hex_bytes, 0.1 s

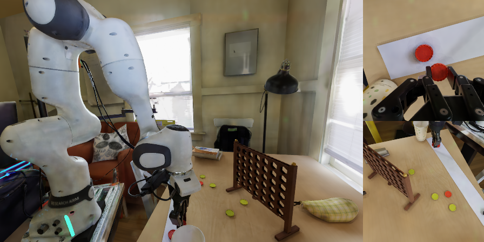R -23 445 440, -2 100 1, 34 -1 94, 31. Camera 492, -1 19 98, 100 5 0

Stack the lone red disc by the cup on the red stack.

8167EF83D7FE804809FFF
